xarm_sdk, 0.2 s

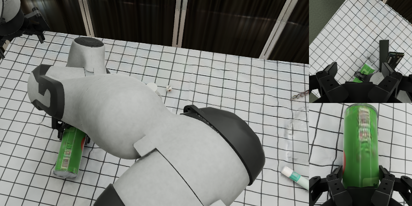R 402 284 34, -39 21 -90, -8 96 25, 65. L 491 369 328, 19 15 -97, 62 -78 0, 85. Camera 81 -12 864, 50 8 -86, 16 -99 0
right.set_servo_cartesian([402.5, 283.9, 34.4, 164.2, -21.1, -169.6])
right.set_gripper_position(651)
left.set_servo_cartesian([491.1, 368.7, 328.1, 179.9, -13.9, 38.6])
left.set_gripper_position(848)

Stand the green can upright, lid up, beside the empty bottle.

right.set_servo_cartesian([401.6, 283.9, 41.6, 164.2, -21.1, -169.6])
right.set_gripper_position(252)
left.set_servo_cartesian([491.1, 368.8, 328.2, 180.0, -13.8, 38.6])
left.set_gripper_position(850)
